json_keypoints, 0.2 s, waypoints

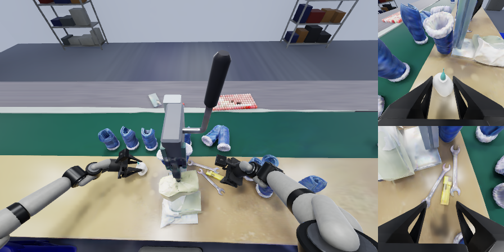R 446 -304 73, 13 48 -87, 96 -28 0, 63. L 484 99 74, 22 -84 -50, -97 -26 0, 42. Camera 172 -161 739, 65 3 -76, 2 -100 -2
{"right": {"points": [430.2, -361.7, 177.6, 406.2, -292.9, 73.5, 486.4, -316.0, 73.3]}, "left": {"points": [457.6, 199.0, 134.7, 454.2, 90.6, 74.5, 514.2, 106.7, 74.3]}}

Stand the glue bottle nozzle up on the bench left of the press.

{"right": {"points": [434.9, -361.9, 165.6, 410.7, -293.3, 61.0, 492.5, -317.8, 60.9]}, "left": {"points": [459.8, 198.4, 124.9, 475.6, 95.1, 65.1, 495.0, 100.0, 65.0]}}
